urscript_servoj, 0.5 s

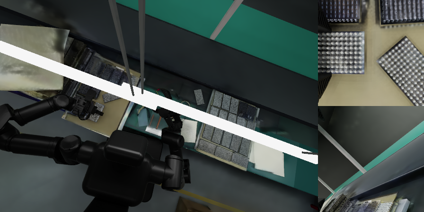R joints 16 -22 7 -149 -151 -20 -39, 420 -53 265, 72 68 -14, -56 44 -71, 108. L joints 119 80 101 -138 140 50 58, 218 314 68, 1 0 -100, -13 -99 0, 68. Camera 131 -57 1177, 22 -5 -97, 24 -96 11
servoj([0.2822, -0.3840, 0.1294, -2.5925, -2.6277, -0.3573, -0.6782]) # right
rq_move(0) # right
servoj([2.0731, 1.4025, 1.7611, -2.4029, 2.4360, 0.8745, 1.0054]) # left
rq_move(95) # left

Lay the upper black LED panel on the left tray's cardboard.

servoj([2.0972, 1.4296, 1.7240, -2.3806, 2.3687, 0.8433, 0.9685]) # left
rq_move(132) # left
